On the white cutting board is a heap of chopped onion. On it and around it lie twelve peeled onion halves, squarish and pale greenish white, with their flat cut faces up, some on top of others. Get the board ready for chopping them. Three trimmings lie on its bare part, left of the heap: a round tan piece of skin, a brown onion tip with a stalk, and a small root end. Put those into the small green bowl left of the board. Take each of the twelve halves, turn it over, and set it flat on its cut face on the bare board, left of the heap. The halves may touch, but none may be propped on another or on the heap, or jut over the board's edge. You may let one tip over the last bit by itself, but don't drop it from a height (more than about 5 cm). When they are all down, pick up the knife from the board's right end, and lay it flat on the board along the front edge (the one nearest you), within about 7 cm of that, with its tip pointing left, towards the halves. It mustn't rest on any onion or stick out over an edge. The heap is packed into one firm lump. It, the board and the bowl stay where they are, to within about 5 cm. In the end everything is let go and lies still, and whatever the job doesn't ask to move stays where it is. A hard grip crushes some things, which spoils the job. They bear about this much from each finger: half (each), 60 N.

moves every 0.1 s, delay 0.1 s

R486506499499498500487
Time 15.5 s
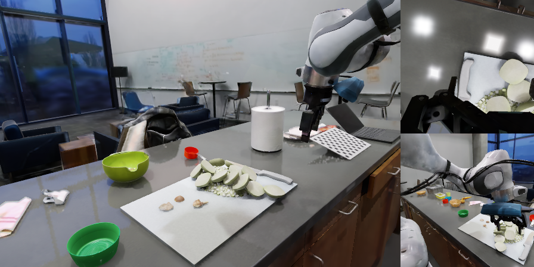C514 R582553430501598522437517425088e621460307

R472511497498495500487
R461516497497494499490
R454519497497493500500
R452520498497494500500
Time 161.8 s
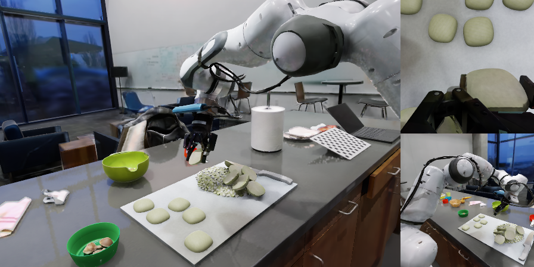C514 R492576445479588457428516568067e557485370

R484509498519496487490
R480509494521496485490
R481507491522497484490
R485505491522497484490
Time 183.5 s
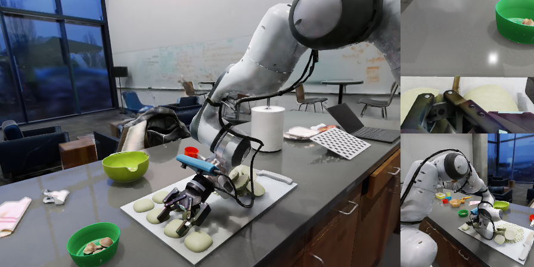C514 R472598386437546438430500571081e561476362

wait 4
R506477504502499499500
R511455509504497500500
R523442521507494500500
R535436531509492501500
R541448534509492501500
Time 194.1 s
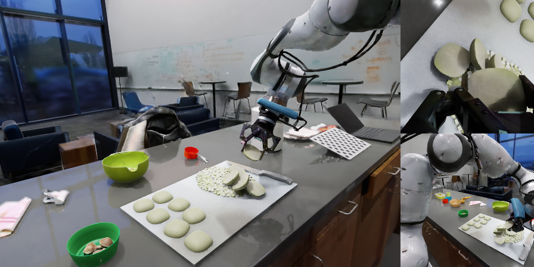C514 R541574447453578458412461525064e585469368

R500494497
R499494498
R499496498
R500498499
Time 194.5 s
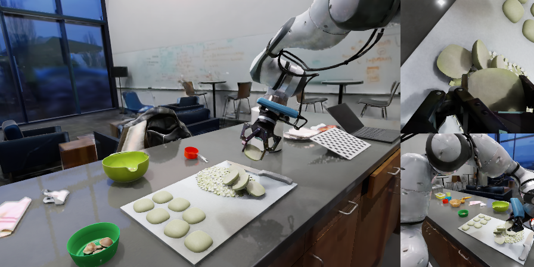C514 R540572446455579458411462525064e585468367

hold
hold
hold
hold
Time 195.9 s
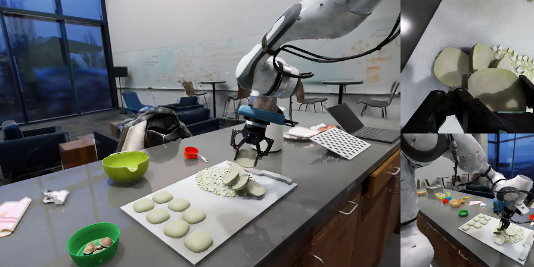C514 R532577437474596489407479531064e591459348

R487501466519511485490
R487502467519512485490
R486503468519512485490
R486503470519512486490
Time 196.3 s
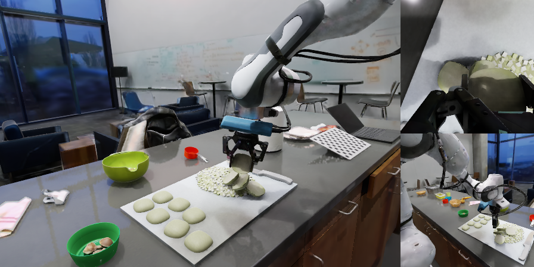C514 R528578428492599511408489537064e596456338

R486503472519512486490
R487503474519512485490
R488503476519512485490
R490503477519512483490
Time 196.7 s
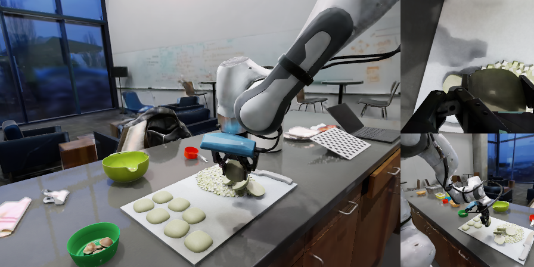C514 R522579418509595531411493545064e595456334

R490504479519513482490
R487506481519513482490
R482508483518513482490
R479510483518513482490
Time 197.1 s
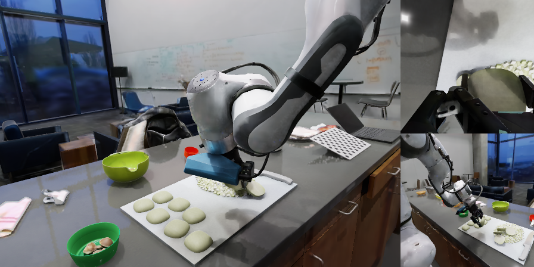C514 R520579409528583548416497555064e589457333

R477514484518513482490
R476517484518512481490
R477522485518512481490
R478526486517513480490
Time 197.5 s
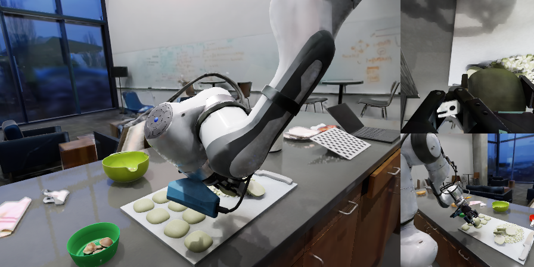C514 R516581402547566559423498563064e575461338

R482531491514511483490
R485533496511509486490
R489529501507507489490
R493524503504506492490
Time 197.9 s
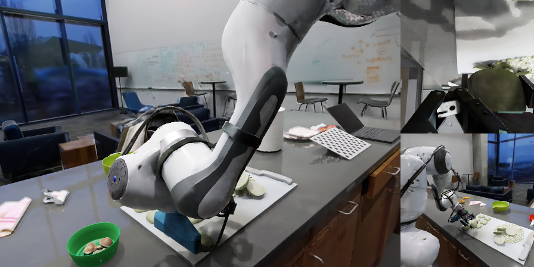C514 R513589398559550563428498569064e559470343

R495518504501504495490
R497514504500503496490
R498510503500502497490
R499510502500501497490e487510498
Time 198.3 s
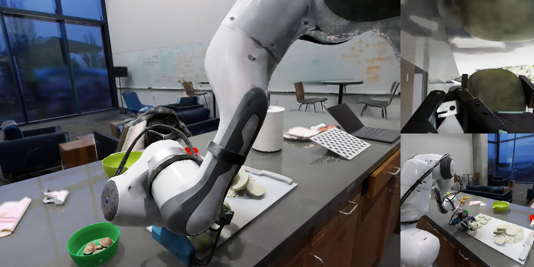C514 R512593399562548562430498571064e553474345

R499511501499501497490e487509496
R498511500499501497490
R498513498498501497490
R498512498497502498490
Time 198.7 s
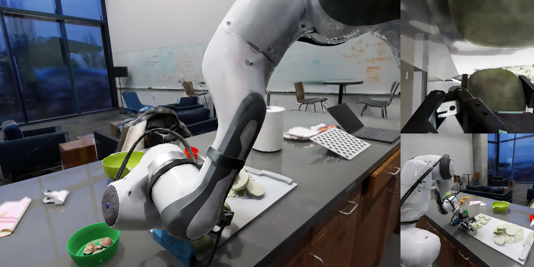C514 R512594399562546564429497571064e552475345

R498512499497502498490
R499511499497502498514
R499510499497502498512
R499509498497502498512
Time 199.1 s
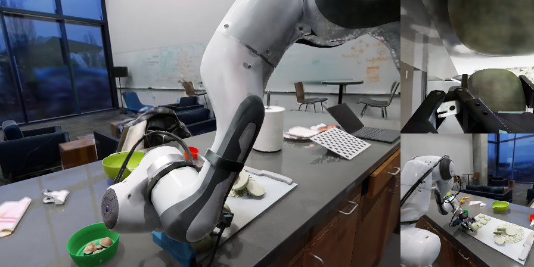C514 R512595399562546563429498571071e551476345

R498509498497502499505
R499508498497502499500
R500507498497501499500
R500504498
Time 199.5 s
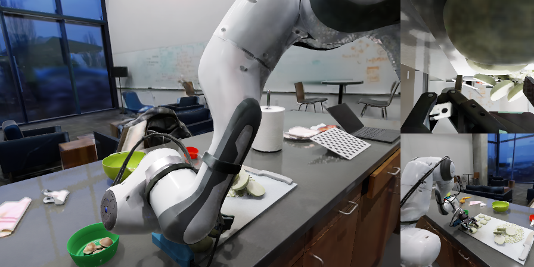C514 R512597399563547562430498572076e550477345

hold
hold
R500498500
R500498500
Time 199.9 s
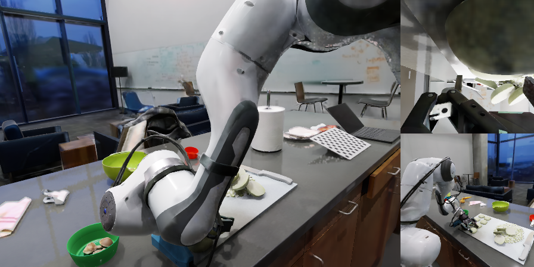C514 R512597399563547561430500572076e550478345

R501498500
R501498500
R501498500
R501498500
R501498500
R501498500
R501498500
R501498500
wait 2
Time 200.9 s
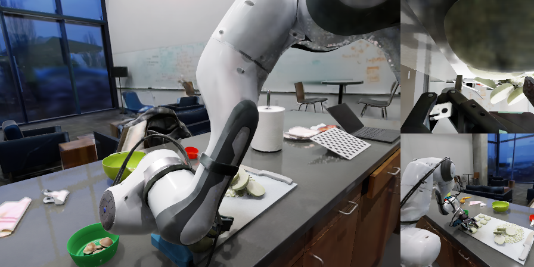C514 R511597399563547561430500572076e550477345

hold
R502500499
R502501499
R502501499
hold
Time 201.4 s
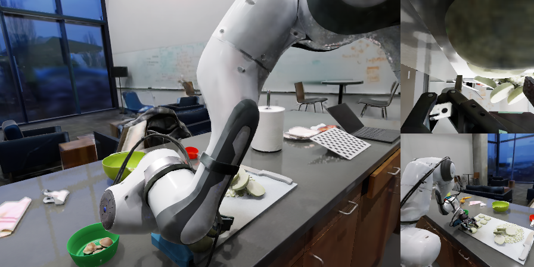C514 R512597399563547561430500572076e550477345

hold
hold
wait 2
R499485502499502503500
R499470503498503507500
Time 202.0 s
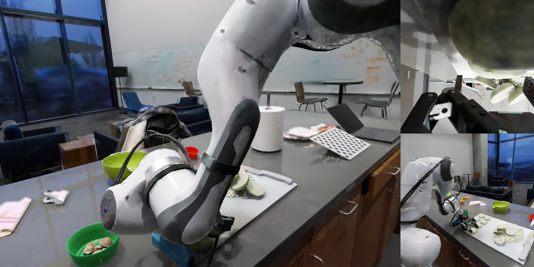C514 R512597399563548561430500572076e552476345

R503466510495505513505
R508467518492506518505
R514473525490507521500
R519480529490508522500
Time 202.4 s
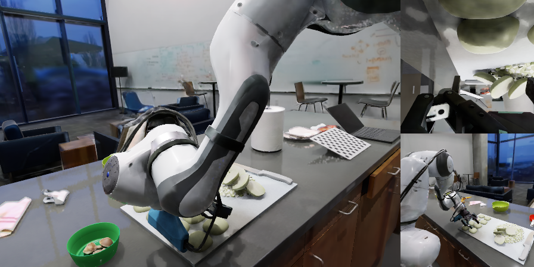C514 R511588403558561554435494576081e560469344

R521485530490508522500
R520489528490508522500
R519491527490508522500
R518492526490507522500
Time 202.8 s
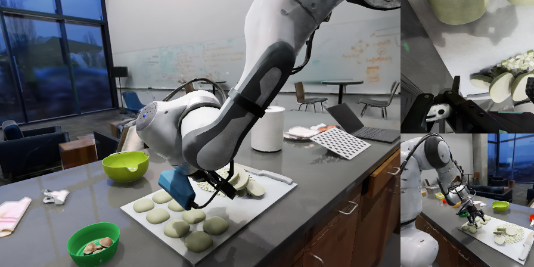C514 R516584413546579542444488582081e574462343

R517492527490507522500
R517492527490507521500
R517493527490508521500
R516493527490508521500
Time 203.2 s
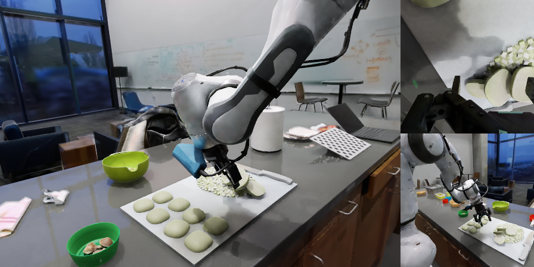C514 R520581422528591529455486588081e583459342

R516494528490508521500
R515495528490507521500
R515495528491507521500
R515496528491507521500
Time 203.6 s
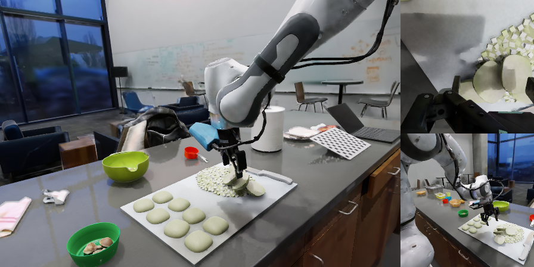C514 R523578431507598518466486593081e589458342

R511498518493505514500
R509499516493504512500
R506500514493504511500
R504499514493504512500
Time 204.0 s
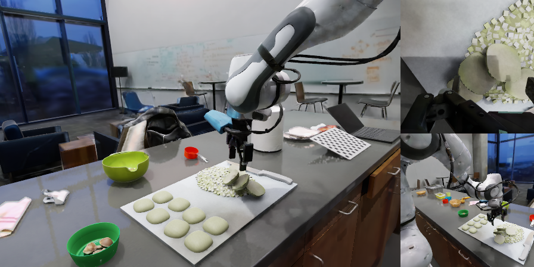C514 R527577437491599511474487596081e592458343

R504500512495502508500
R503500512496502506500
R501500511496502505500
R500500511495502506500
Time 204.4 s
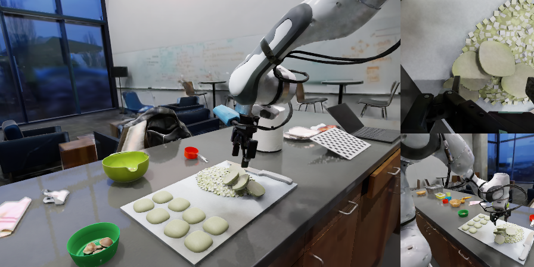C514 R529575440482598508479488597081e592458343

R501501512495501506500
R502502512495501505500
R501503511494501504500
R500504509494501504500
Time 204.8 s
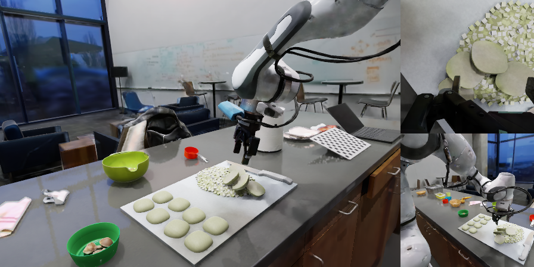C514 R530574443475597507482488598081e593458344

R498505507494500502500
R497507505495499500500
R496508503495499499500
R496508502496499499500
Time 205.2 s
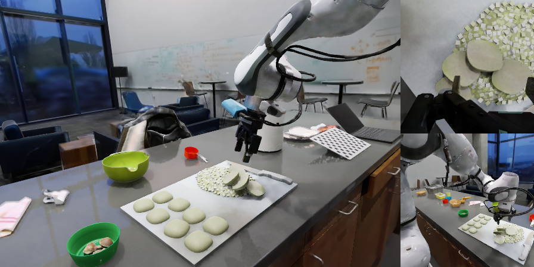C514 R531573445472596506483489598081e593458344

R496508501496499499500
R496508501496499499500
R496507502496499499500
R497505503497499499500
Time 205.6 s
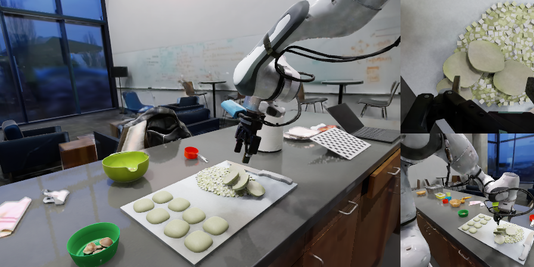C514 R530574444473596504483491598081e592458346

R498503502
hold
hold
R500498498
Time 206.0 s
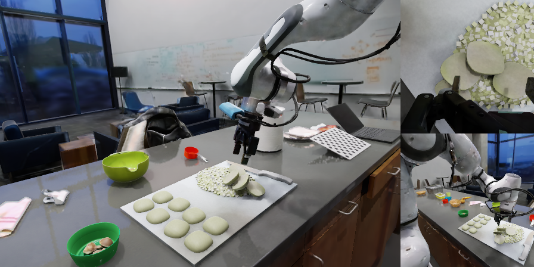C514 R529576446474596502482493598081e591459348

R501498498
R501498498
R501498498
R501498498
R501498498
R501498498
R501498498
R501498498
R501499498
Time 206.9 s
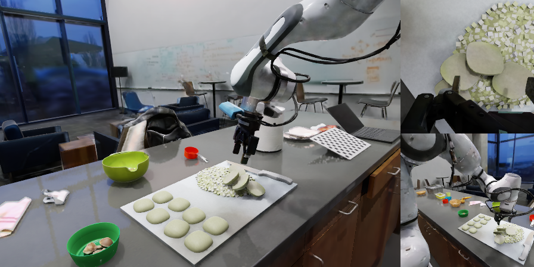C514 R529575446473596502482493598081e591459347

R501500498
R501501498
R501502498
R501501499
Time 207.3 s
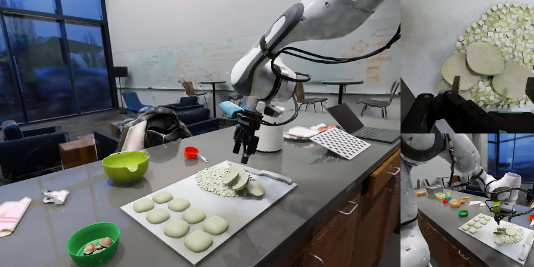C514 R529575445473596502482493598081e591459347

hold
hold
hold
R488505499499500507500
R476509498497500515500
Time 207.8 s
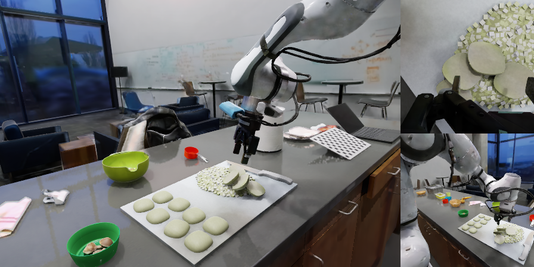C514 R529575445472596502482493598081e591459347

R471516498496500519500
R471523501496500520500
R480532506498500514500
R488538508499500509500
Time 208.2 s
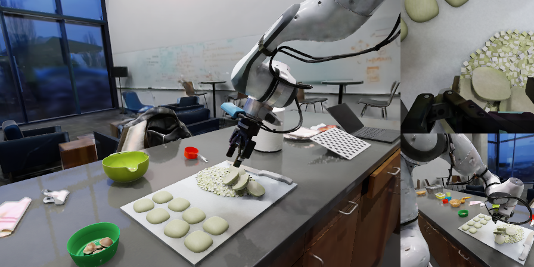C514 R521578442452588497484495599081e589460350

R495540510500500504500
R498540511
R499534512
R498528512
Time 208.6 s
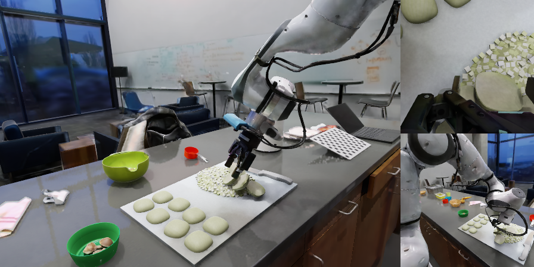C514 R520588441449586495483496599081e586462355

R497521512
R497515513
R497511513
R497509512
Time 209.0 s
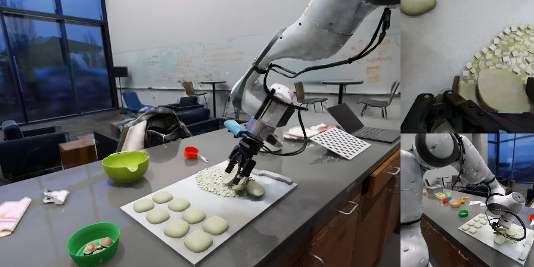C514 R520591442449586495483496598081e585463357

R497509512
R497509511
R497509511
R497509511
R498508510501501499466
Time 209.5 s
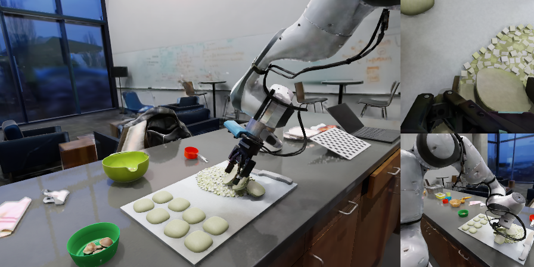C514 R520592443449586496484495599081e584464358

R498506508501501499466
R500504505500501499470
R500501502500500500479
R501500499500500500486
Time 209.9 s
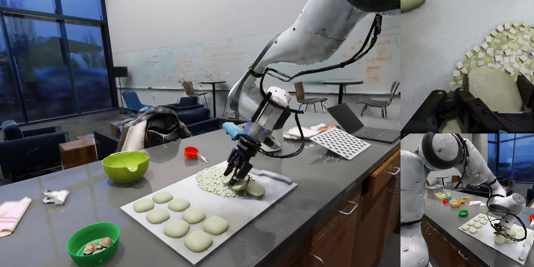C514 R519594445449586497484494599062e583465360

R501500499500500500486
R501500499500500500486
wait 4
R500487498500500499490
R499474496500499498490
R496459494503498493490
R493445490504497489490
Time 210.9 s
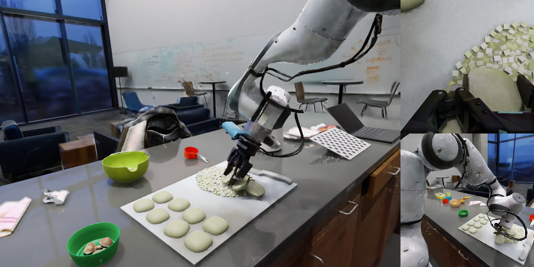C514 R520592445451587497483493598062e584464357

R488435484506497485490
R486432479507496483490
R490449481505498487490
R497468484502500492490
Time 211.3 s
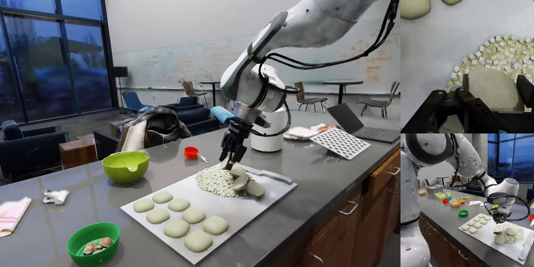C514 R515575443464593503476488596062e587460350

R504486488499501496490
R509496491498501497490
R509498491498501497490
R507497492498501497490
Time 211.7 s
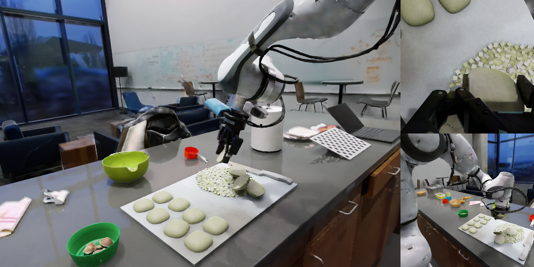C514 R515572442466594503476488596062e589459347

R505495493
R502494494
R500495495
R500497496
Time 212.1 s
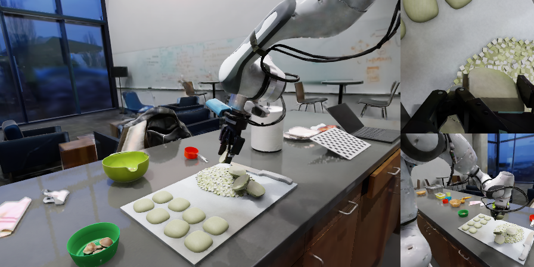C514 R516572441468595502477490597062e589459346

R500499498
hold
hold
hold
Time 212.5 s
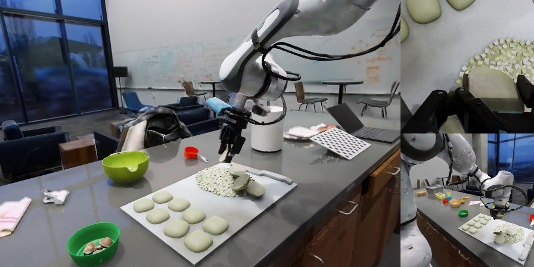C514 R516571440468595502477490597062e590458345

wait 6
R493505506504498493490
R486509510507495486490
R478512514509494481490
R470514518510493479490
R468516520510493478490
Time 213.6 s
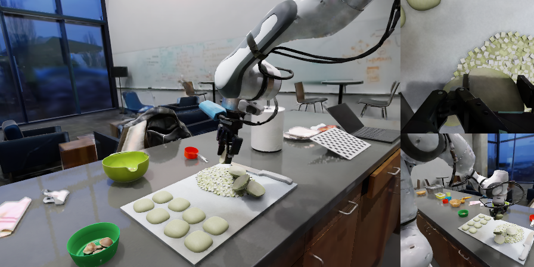C514 R514573441484598509468486594062e586460347

R469517522510493477490
R470516523509493477490
R471515524509493477490
R471515524509493477490
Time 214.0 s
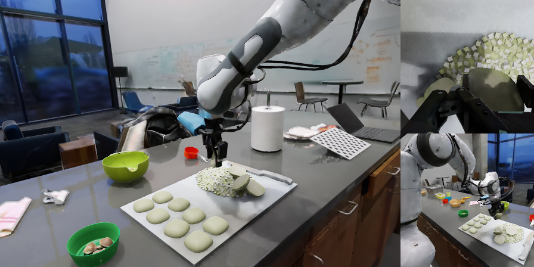C514 R507577445506598520457485589062e577464352

R471515524510493477490
R471516524510493476490
R470516523510493476490
R470517523510493476490
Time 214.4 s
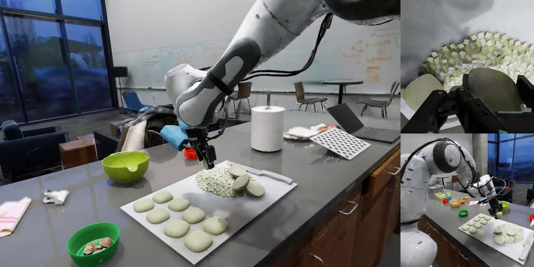C514 R501580449527591532447487584062e565471356

R470518523510493476490
R471520522510493476490
R471521522510492476490
R473524520510492476490
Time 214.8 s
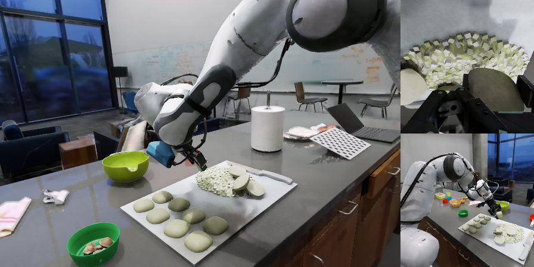C514 R494583454545578544438492578062e552482358

R474526518510492476490
R480529514508494480490
R484530511506495485490
R489526509503497490490
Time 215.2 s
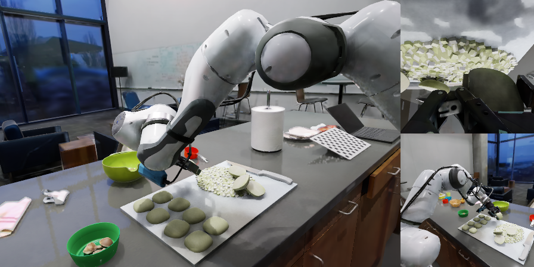C514 R489590457556562555432498573062e541494359

R492521507501498494490
R495517505500499497490
R495515503
R496513502
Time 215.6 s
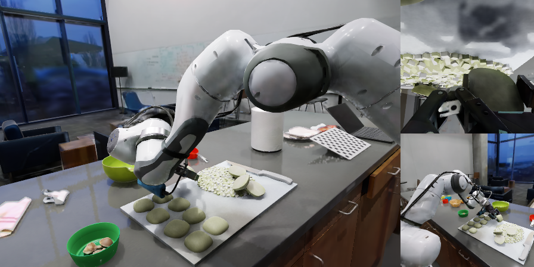C514 R489594458558559557431499572062e538500359

R496514501
R496515500
R497515500
R497515500
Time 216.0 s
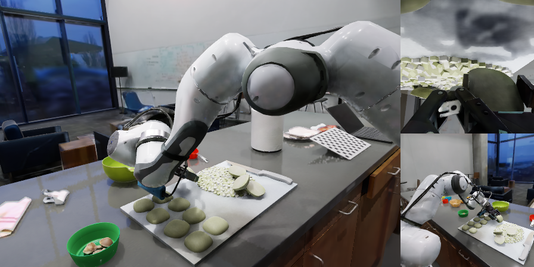C514 R489595459558558557431499572062e537501359

R496514500
R496513500
R495511500498499499515
R496511500498499499515
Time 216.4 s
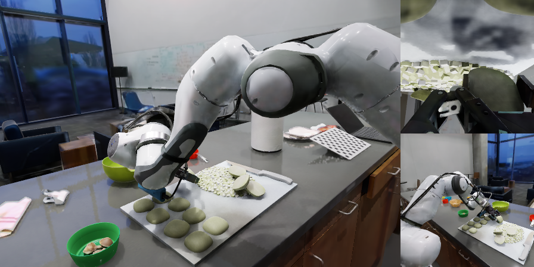C514 R489596458558558557431499572062e537502360

R496510500498499499515
R496510500498499499507
R497509500
R498508500
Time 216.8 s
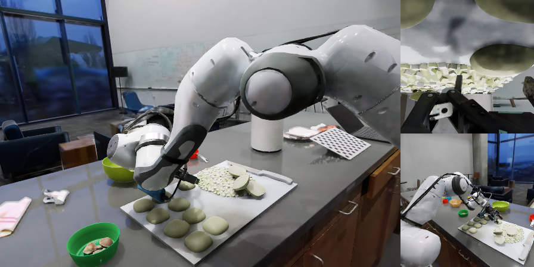C514 R488598459558558557431499572077e536503360

R498505499
R499502499
hold
hold
